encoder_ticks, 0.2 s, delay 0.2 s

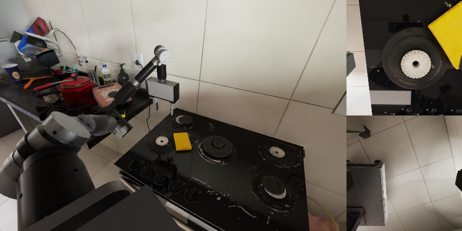R joints 137 -66 -90 -107 36 150 15, 463 -416 104, 4 1 -100, 1 -100 -1, 82. L joints -126 -45 96 -107 -55 129 -41, 528 646 169, 5 3 -100, 37 -93 0, 82. Torso joints 553. Base. Head 51 34. Camera 112 57 623, 52 64 -56, 78 -63 1
3609,1295,1021,830,2461,3750,2215,82,618,1540,3145,835,1425,3512,1579,82,553,0,0,2048,2628,2435

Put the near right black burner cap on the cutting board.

3609,1295,1021,830,2461,3750,2215,82,557,1412,3274,816,1463,3530,1447,82,553,0,0,2048,2627,2434
